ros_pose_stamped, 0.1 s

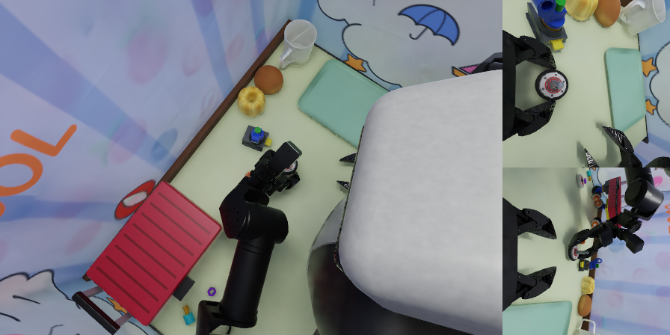R 82 -195 55, 88 39 -27, 41 -91 0, 59. L 221 -131 17, -12 -60 -79, -98 20 0, 67. Camera 200 85 871, 12 -17 -98, -82 -58 0
right_pose: {position: {x: 0.0818, y: -0.1948, z: 0.0549}, orientation: {x: -0.780, y: -0.166, z: -0.590, w: 0.126}}
right_gripper: {position: 0.0591}
left_pose: {position: {x: 0.2215, y: -0.1312, z: 0.0172}, orientation: {x: 0.598, y: -0.733, z: 0.207, w: 0.251}}
left_gripper: {position: 0.0670}

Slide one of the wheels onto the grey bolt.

right_pose: {position: {x: 0.0819, y: -0.1948, z: 0.0547}, orientation: {x: -0.780, y: -0.167, z: -0.589, w: 0.126}}
right_gripper: {position: 0.0599}
left_pose: {position: {x: 0.2212, y: -0.1323, z: 0.0170}, orientation: {x: 0.597, y: -0.732, z: 0.208, w: 0.252}}
left_gripper: {position: 0.0549}
